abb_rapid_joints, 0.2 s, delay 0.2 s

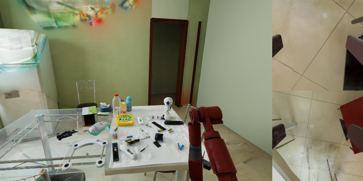R joints 165 -107 -80 -54 -28 130 109, 521 -247 98, -5 -14 -99, -92 40 -1, 94. L joints -55 -82 105 -80 12 32 -26, 196 435 -409, 25 0 -97, 0 -100 0, 94. Torso joints 562. Base. Head 0 15. Camera 95 1 612, 96 2 -26, 2 -100 0
T_ROB_R: MoveAbsJ [165.2,-106.6,-80.2,-53.7,-28.1,130.4,109.3], vmax, fine, tool0;
T_ROB_R: g_MoveTo 94.0;
T_ROB_L: MoveAbsJ [-55.4,-82.4,105.1,-79.8,12.4,31.6,-26.0], vmax, fine, tool0;
T_ROB_L: g_MoveTo 94.0;
Set_torso [561.8];
Set_base [0.0,0.0,0.0];
Set_head [0.0,15.2];

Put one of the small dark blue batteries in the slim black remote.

Set_base [18.4,-8.6,1.9];
